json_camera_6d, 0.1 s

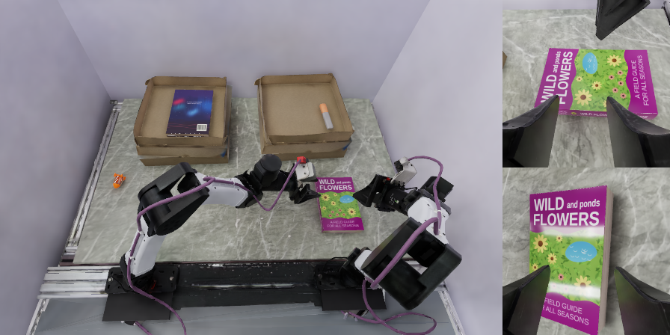R 367 91 849, -35 -31 88, 90 17 41, 66. L 200 61 822, 99 2 17, 6 88 -48, 48. Camera 858, 2 -52 -86
{"right": {"position": [0.367, 0.091, 0.849], "rotation": [0.278, -0.935, -0.219, 0.895, 0.170, 0.411], "gripper": 0.066}, "left": {"position": [0.200, 0.061, 0.822], "rotation": [0.158, -0.481, -0.862, 0.062, 0.876, -0.478], "gripper": 0.048}}

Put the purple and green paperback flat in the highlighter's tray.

{"right": {"position": [0.367, 0.091, 0.849], "rotation": [0.278, -0.935, -0.219, 0.895, 0.170, 0.411], "gripper": 0.065}, "left": {"position": [0.208, 0.085, 0.862], "rotation": [0.222, -0.479, -0.849, 0.044, 0.875, -0.482], "gripper": 0.048}}
